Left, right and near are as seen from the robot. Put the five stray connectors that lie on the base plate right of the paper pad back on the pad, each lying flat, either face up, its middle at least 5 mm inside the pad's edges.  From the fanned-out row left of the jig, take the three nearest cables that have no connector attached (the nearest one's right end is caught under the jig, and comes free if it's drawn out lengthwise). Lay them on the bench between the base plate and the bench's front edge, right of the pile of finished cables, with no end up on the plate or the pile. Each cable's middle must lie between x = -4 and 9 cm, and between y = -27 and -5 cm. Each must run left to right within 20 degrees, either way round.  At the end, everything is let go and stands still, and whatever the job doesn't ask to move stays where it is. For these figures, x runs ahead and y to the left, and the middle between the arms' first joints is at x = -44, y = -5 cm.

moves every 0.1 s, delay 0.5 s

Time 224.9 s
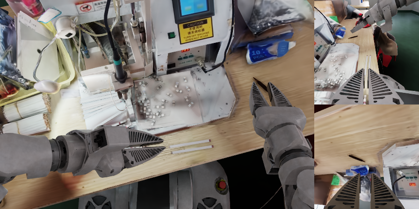C570 R565684330501556583400499502030e579657183 L500684292573564522527502404010e381623212

L471522510499491500500
L478517509500494500500
L479515509
L475516512
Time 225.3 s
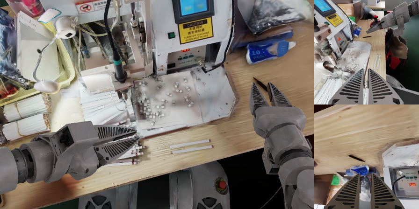C570 R565684330501556583400499502030e579657183 L486676295567565536546502411010e376621201

L473516513
L478513511e496491502
L487508507e497493502
L489506505
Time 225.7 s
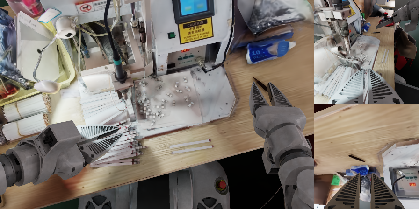C570 R565684330501556583400499502030e579657183 L476683299564565541554501416010e375621195

L489506505
L489507506
L491506505
L492504505
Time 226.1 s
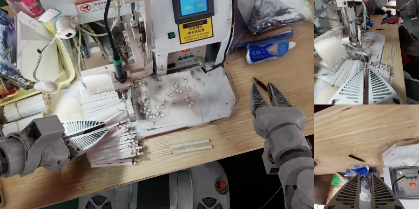C570 R565684330501556583400499502030e579657183 L468688303563565542554501416010e374619195

L493503505
L494502505
L495502504
L495502504
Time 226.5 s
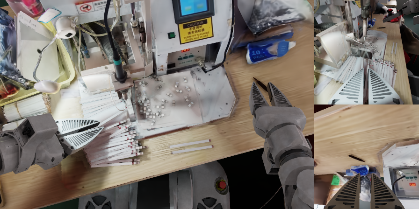C570 R565684330501556583400499502030e579657183 L464691305564565541554501416010e374618195

L495502504
L496502504
L498500503
L499499502
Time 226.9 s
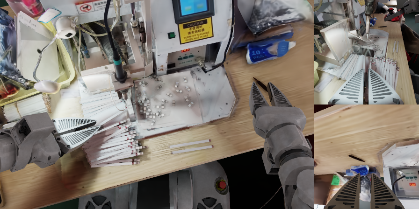C570 R565684330501556583400499502030e579657183 L462692306564565541554501416010e374617195

L499499502
L499500502
L499499502
L499499502
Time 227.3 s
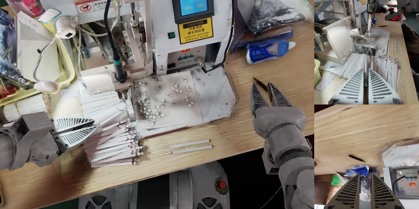C570 R565684330501556583400499502030e579657183 L461693306564565541554501416010e374617195

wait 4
L506503505
L512506508
L509502509
L507501508
L507503507
L507503507
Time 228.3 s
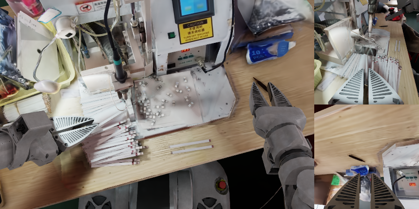C570 R565684330501556583400499502030e579657183 L461693307563565542554501416010e374618196

L505502507
L503501504
L502502503
L502504502
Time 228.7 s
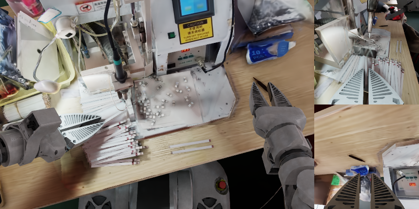C570 R565684330501556583400499502030e579657183 L465695309564565541554501416010e375620199

L501503502
L500503501
L500503500
L500504500
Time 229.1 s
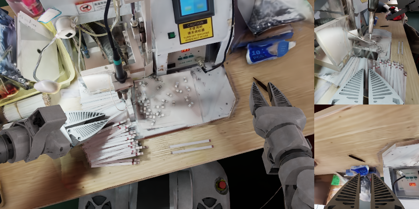C570 R565684330501556583400499502030e579657183 L467696311564565542554501416010e377621201

L500505499
L500504499
L501502499
L501502499
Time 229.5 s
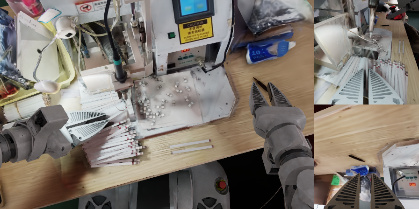C570 R565684330501556583400499502030e579657183 L467697311563565542554501416010e377622201

hold
hold
L500501499499500501490
L500502499499500501490
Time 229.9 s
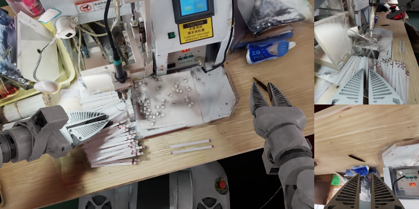C570 R565684330501556583400499502030e579657183 L467698312563565542554502416010e377622201

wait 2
L497500499
L496498498
L494499496
L492501495
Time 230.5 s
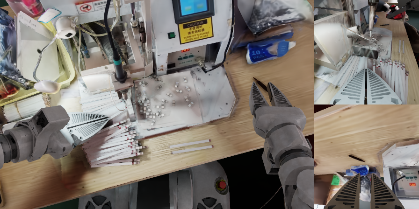C570 R565684330501556583400499502030e579657183 L467698311563565541554501416001e377622202

L489498493
L489493492
L497484488
L502478485
L502487489
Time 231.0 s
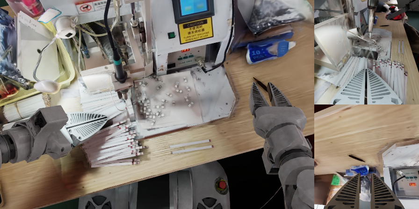C570 R565684330501556583400499502030e579657183 L466697311563565542554502416001e377621201

L501500493
L501502497
hold
hold
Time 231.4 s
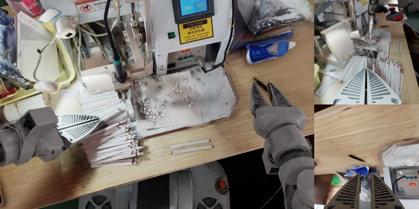C570 R565684330501556583400499502030e579657183 L463691308563565542554502416001e375618198

hold
L506486480500503499500
L511474460500507499500
L524478462499510501500
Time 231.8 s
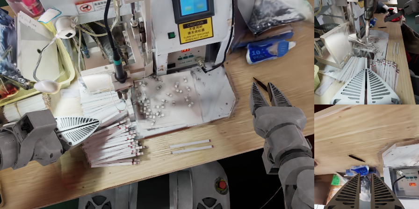C570 R565684330501556583400499502030e579657183 L463690306563566542554502416001e373616196

L534484475498510501500
L536475489500509500500
L536471494501509500500
L536470494502510500500
L536468495502510500500
L532489499502508500500
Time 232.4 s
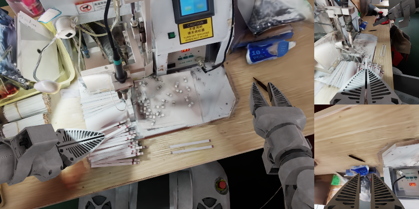C570 R565684330501556583400499502030e579657183 L470681295567566535546501411001e371612193

L528508504502506499500
L526518505501505499500
L519511505501504499500
L519510505502504499500
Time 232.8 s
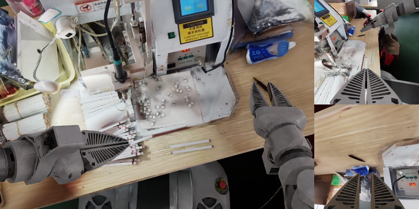C570 R565684330501556583400499502030e579657183 L485673289571566525533500406001e373612202

L523518503501505500500
L527521502501506499500
L520511505501504499500
L519512504
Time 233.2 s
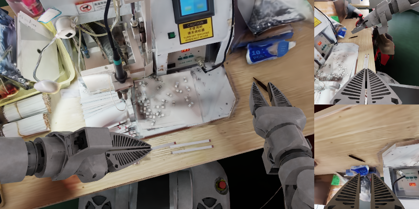C570 R565684330501556583400499502030e579657183 L496677288573566519525500403001e377616211

L523518503
L527522502
L520514503
L520514503
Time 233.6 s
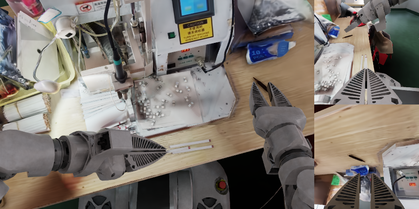C570 R565684330501556583400499502030e579657183 L504686288574566514518501402001e382621217

L524520503
L517512502
L509503503
L506504504
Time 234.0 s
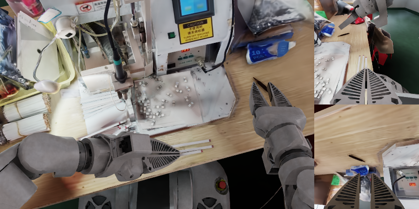C570 R565684330501556583400499502030e579657183 L513694288574566513517500402001e388627220

L505503503
L502501503
L500500502501500500514
L500500502501500500510
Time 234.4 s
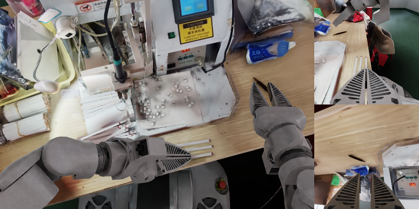C570 R565684330501556583400499502030e579657183 L519700288574566513517500402001e393631222

L500500501501500500507
hold
hold
hold
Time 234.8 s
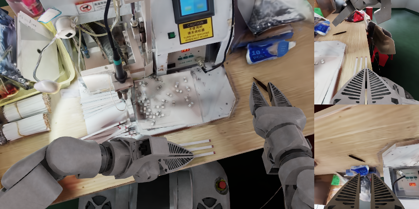C570 R565684330501556583400499502030e579657183 L521701288574566514517501402002e394631223

L498496500
L496491499
L489477494
L483466487
L474460483499500500532
L469459480499500501532e471471483
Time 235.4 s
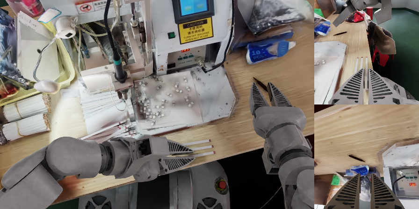C570 R565684330501556583400499502030e579657183 L521701289574566514517502402010e393631223

L465462479499500501516e470467480
L461463482
L476483486
L492501491
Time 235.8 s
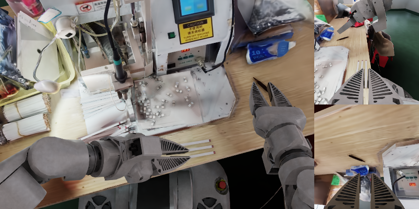C570 R565684330501556583400499502030e579657183 L516689287575565515518502402018e388627220

L499502496
L500501497
L500500497
L500500498
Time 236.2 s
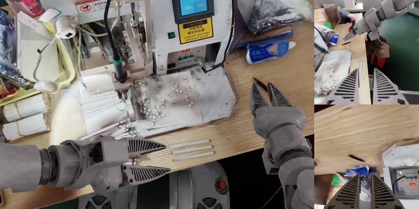C570 R565684330501556583400499502030e579657183 L503672281575564516518502402041e378616212

hold
hold
hold
hold
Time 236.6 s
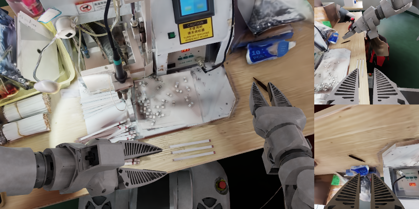C570 R565684330501556583400499502030e579657183 L502673280574565515518502402041e376614211

hold
hold
hold
hold
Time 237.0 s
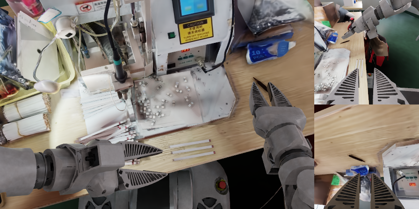C570 R565684330501556583400499502030e579657183 L502673279574565515518501402041e376614211

hold
hold
hold
hold
